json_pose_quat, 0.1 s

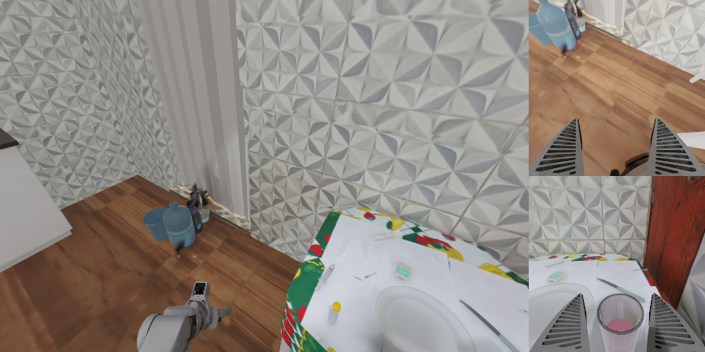R 177 -530 104, 78 -52 -35, -56 -83 0, 109. L 442 218 -152, 51 -2 -86, -1 -100 2, 119. Base. Camera 47 23 692, 84 1 -54, 0 -100 0
{"right": {"position": [0.177, -0.530, 0.104], "rotation": [0.166, 0.787, -0.240, 0.544], "gripper": 0.109}, "left": {"position": [0.442, 0.218, -0.152], "rotation": [0.011, 0.965, -0.002, 0.262], "gripper": 0.119}, "base": [0.000, 0.000, 0.000]}

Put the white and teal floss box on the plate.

{"right": {"position": [0.177, -0.531, 0.116], "gripper": 0.110}}
